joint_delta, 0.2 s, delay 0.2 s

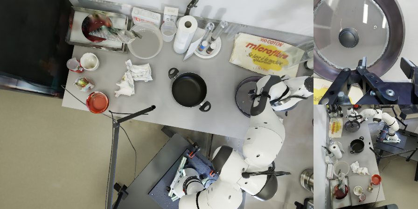R joints 34 44 -36 -82 29 118 -48, 716 96 157, 0 2 -100, -65 76 2, 65. Camera 212 496 1090, 3 3 -100, 66 -75 0

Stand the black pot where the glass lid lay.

R672390478311454584615501
